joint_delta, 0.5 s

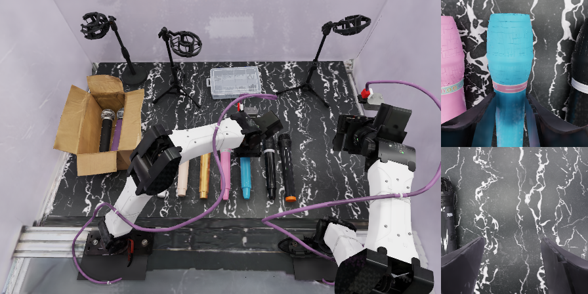R joints -20 55 49 -39 -12 -9, 262 -368 176, 73 -6 -68, -9 -100 -1, 61. L joints -58 129 107 -52 -24 -55, 293 -84 43, 47 0 -88, 1 -100 0, 32. Camera -131 -17 834, 49 2 -87, 1 -100 -2

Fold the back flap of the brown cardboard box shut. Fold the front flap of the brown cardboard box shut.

R513495500497504509460 L497500525465488500517
